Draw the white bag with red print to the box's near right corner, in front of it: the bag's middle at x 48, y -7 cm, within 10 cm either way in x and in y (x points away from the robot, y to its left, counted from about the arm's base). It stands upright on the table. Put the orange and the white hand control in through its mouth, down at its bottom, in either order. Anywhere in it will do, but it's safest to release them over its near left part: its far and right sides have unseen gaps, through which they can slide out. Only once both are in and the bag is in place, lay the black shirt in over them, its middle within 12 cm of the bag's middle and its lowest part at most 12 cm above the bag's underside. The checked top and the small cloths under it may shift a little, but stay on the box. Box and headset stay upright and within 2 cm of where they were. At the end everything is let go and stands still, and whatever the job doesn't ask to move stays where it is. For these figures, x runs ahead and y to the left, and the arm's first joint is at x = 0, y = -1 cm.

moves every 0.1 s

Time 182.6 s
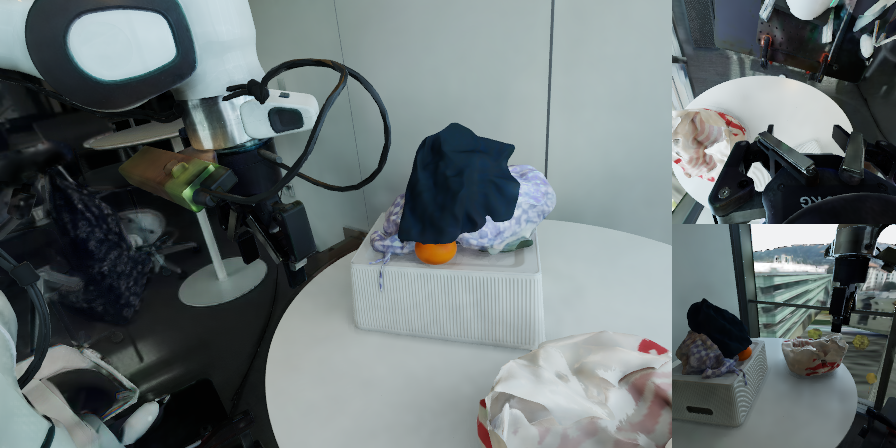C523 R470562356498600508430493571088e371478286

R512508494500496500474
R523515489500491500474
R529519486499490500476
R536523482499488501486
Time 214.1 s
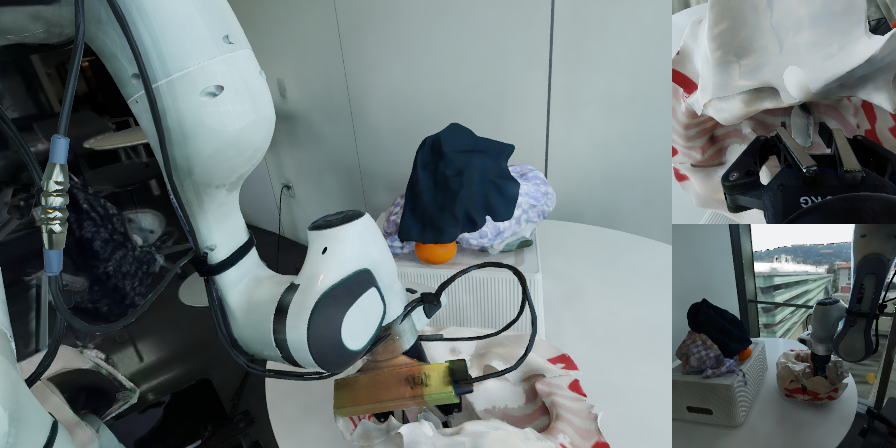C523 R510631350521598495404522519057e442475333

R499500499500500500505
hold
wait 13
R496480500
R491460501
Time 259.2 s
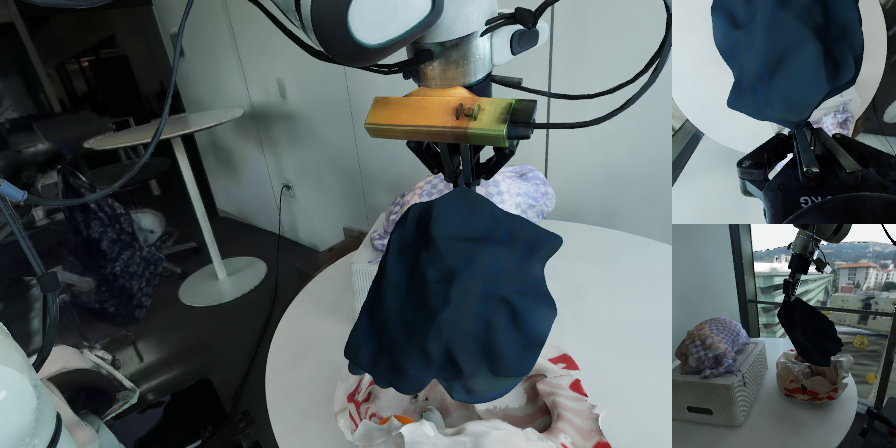C523 R534553376512594533418491556012e418465311

R488516484
R488514487502500500490
R489512488
R489511488
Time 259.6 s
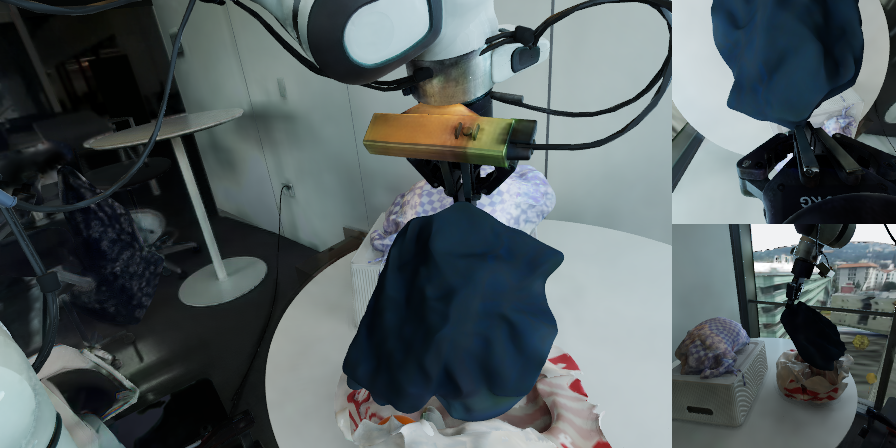C523 R533557374512594533418491557012e417465310

R490511488502500500490
R490511488
R490509490
R490507492
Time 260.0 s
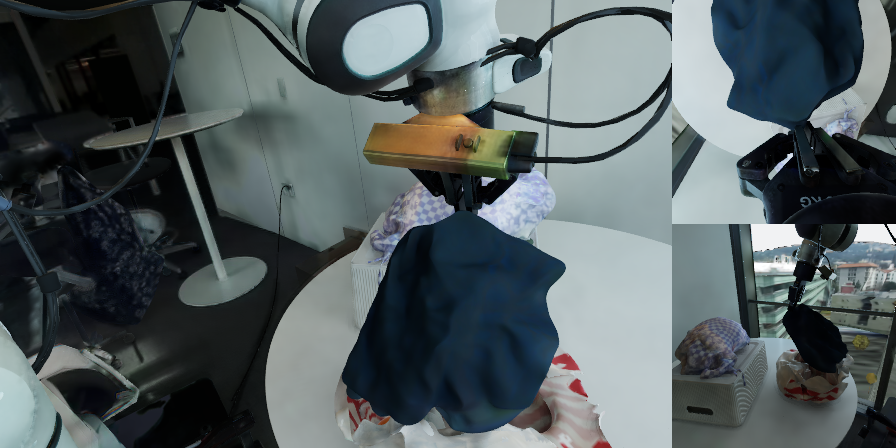C523 R533559372513594532419491558012e417465310

R490504493
R491503494
R491503494
R491503494
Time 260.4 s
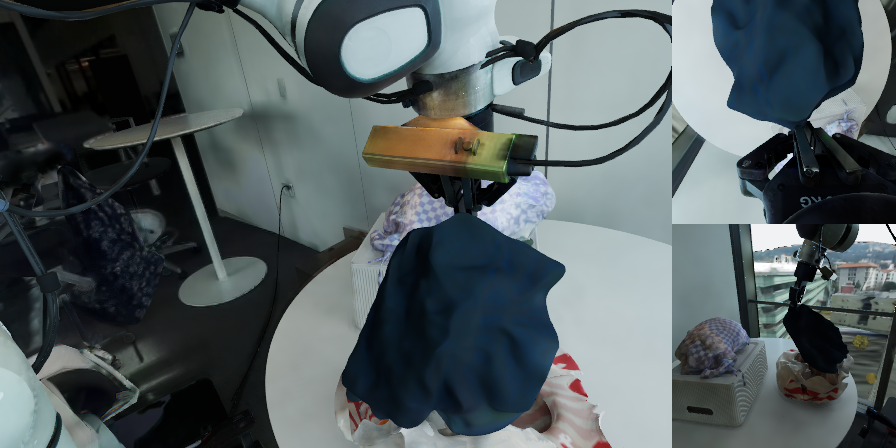C523 R532559371513594533419491557012e417465309

R491503496
R493501498
R496500501
R498499503
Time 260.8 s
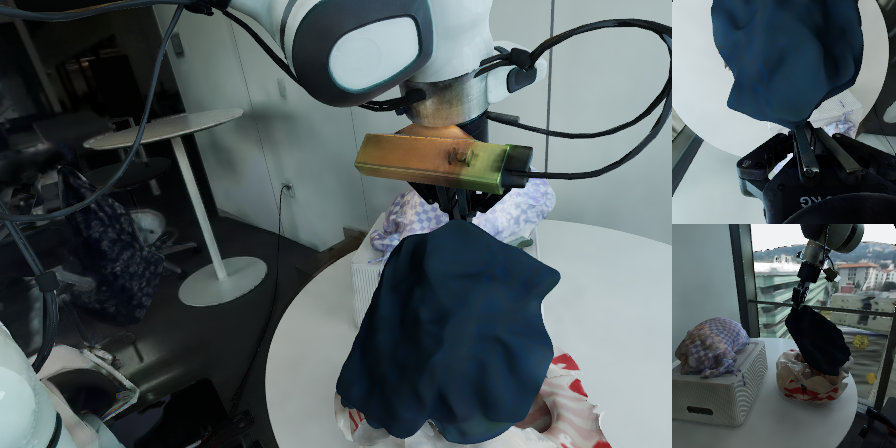C523 R530560370513593534418490557012e415465307

R500500503
R502500502
R502501501
R503501500
R503501500
R502501500
R502501501
R502501501
R502501501
R502516501
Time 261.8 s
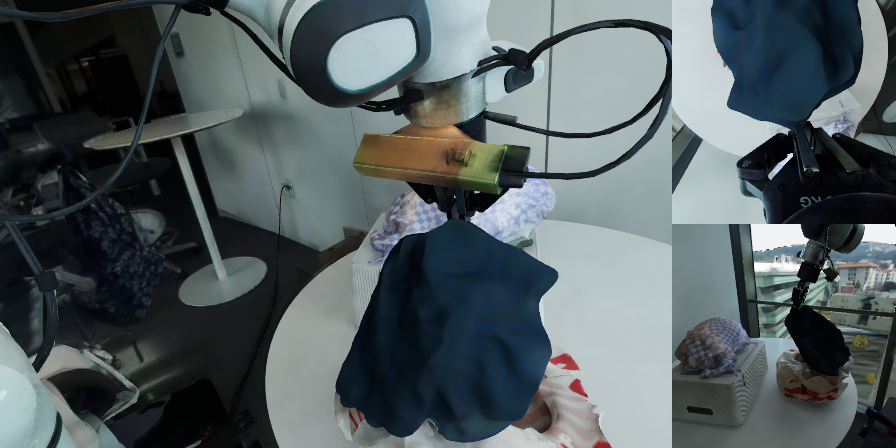C523 R530560370513593535418490557012e415465307

R502530501
R501540501
R500548500500501500490
R500550500
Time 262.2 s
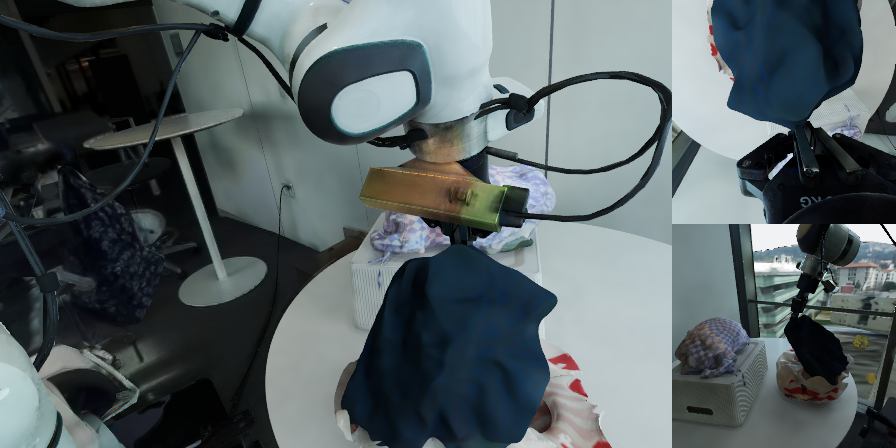C523 R530570371513593535419490558012e419465311

R500540499
R500539499
R500539499
R500543499
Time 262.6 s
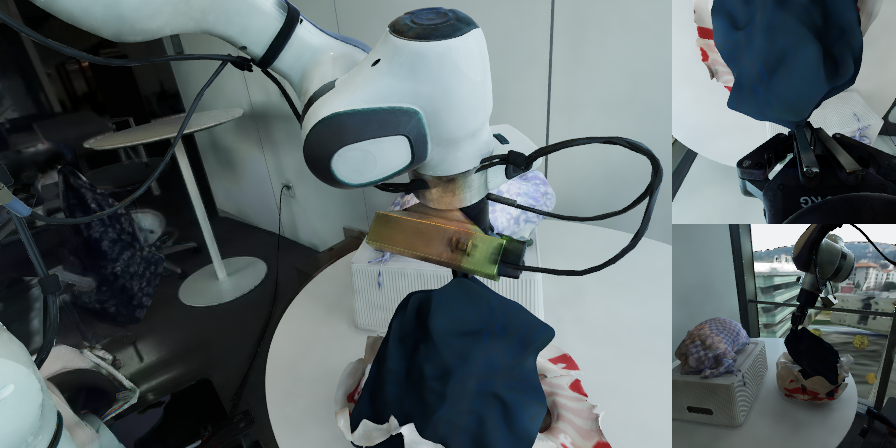C523 R531583371513593535419489558012e424466317

R499546499
R500546499
R500541499
R501534499
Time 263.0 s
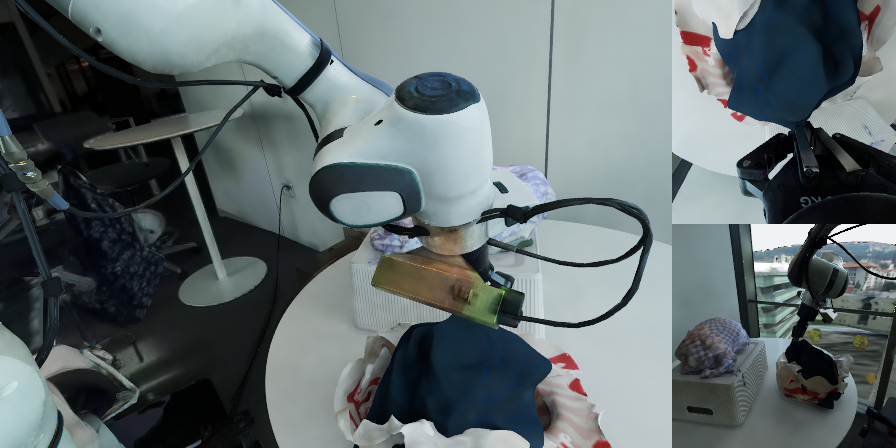C523 R530596370513593535420489558012e429468325

R501522501
R501517502
R502513503
R503512504
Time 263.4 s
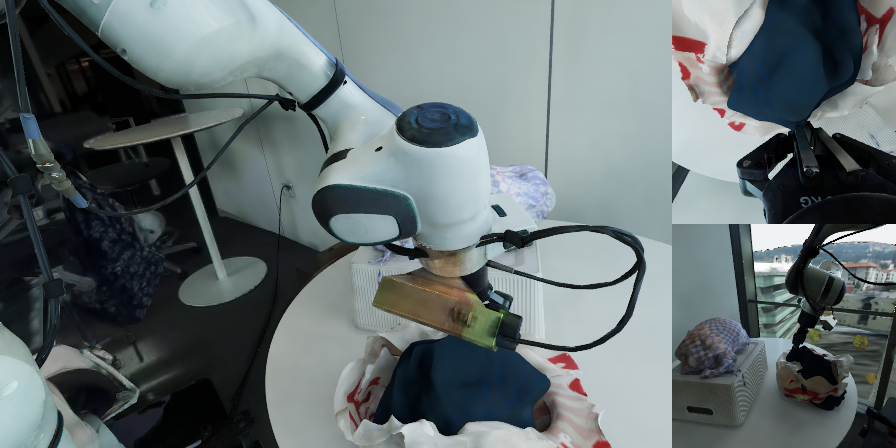C523 R530602370513593534419490558012e432470329

R503511503
R503511503
R504510502
R504510502
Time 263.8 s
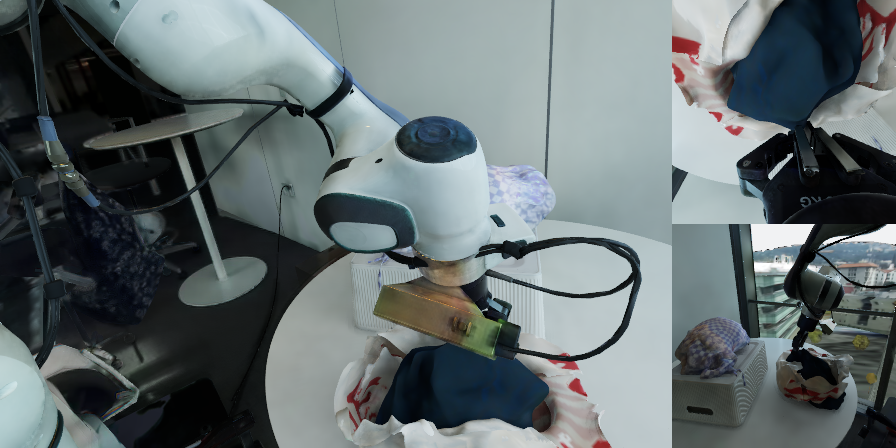C523 R529605370513593534419490558012e433471332

R504509501
R503507501
R503504501
R503501502
